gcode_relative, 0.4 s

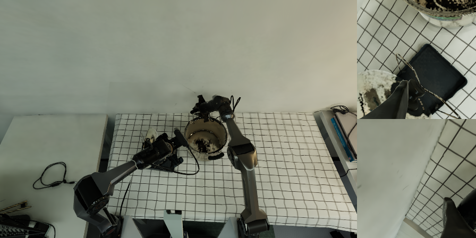R 561 -84 139, 37 50 -79, -81 -25 -53, 23. L 297 36 196, 42 -12 -90, -78 -55 -29, 99. Camera -119 -26 1066, 56 3 -83, 2 -100 -3

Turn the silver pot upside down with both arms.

T1 G91 G1 X1.3 Y-53.1 Z-0.4 A0.2 B-0.2 C-19.4 S0.0
T2 G91 G1 X-14.9 Y-47.2 Z3.0 A-15.5 B0.2 C12.5 S100.4
